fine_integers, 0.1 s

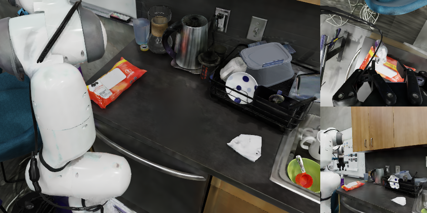R 413 447 379, 0 0 -100, 94 33 0, 55. Camera -189 -351 1014, 58 35 -74, 52 -85 0
41339,44670,37895,18118,25618,-47,5531

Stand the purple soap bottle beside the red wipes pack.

41642,45131,37692,18245,25515,-80,5488
